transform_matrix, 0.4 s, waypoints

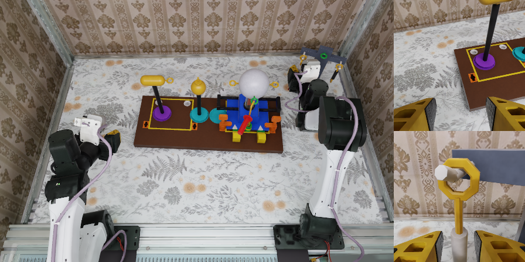R 570 -343 119, 100 5 -3, 5 -100 -1, 27. L 266 288 200, 87 -24 -43, -26 -97 1, 44. Camera -171 2 959, 50 3 -87, 0 -100 -3
right matrix: 0.028 0.047 0.998 0.570 -0.010 -0.999 0.047 -0.343 1.000 -0.011 -0.027 0.119; gripper: 0.027
left matrix: 0.414 -0.261 0.872 0.266 -0.107 -0.965 -0.238 0.288 0.904 0.006 -0.428 0.200; gripper: 0.044

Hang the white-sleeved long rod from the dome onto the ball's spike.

right matrix: 0.034 0.051 0.998 0.569 -0.009 -0.999 0.052 -0.344 0.999 -0.011 -0.034 0.117; gripper: 0.024
left matrix: 0.412 -0.256 0.875 0.266 -0.112 -0.967 -0.230 0.288 0.904 -0.003 -0.427 0.201
